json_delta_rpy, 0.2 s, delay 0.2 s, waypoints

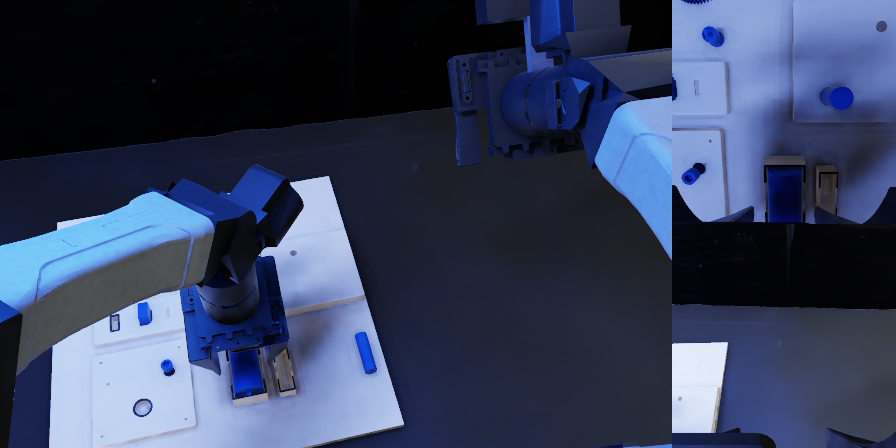R 337 -247 228, 74 2 -68, 2 -100 0, 74. L 230 46 53, 22 2 -98, 4 -100 -1, 52. Camera -122 5 725, 61 -11 -78, -18 -98 0

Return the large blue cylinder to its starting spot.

{"right": {"position": {"x": -0.1, "y": 0.1, "z": -0.5}, "rotation": {"roll": 0.0, "pitch": 0.1, "yaw": 0.0}}, "left": {"position": {"x": 1.6, "y": -0.3, "z": -8.0}, "rotation": {"roll": -0.7, "pitch": -2.0, "yaw": 0.8}, "grip": 0.71}}
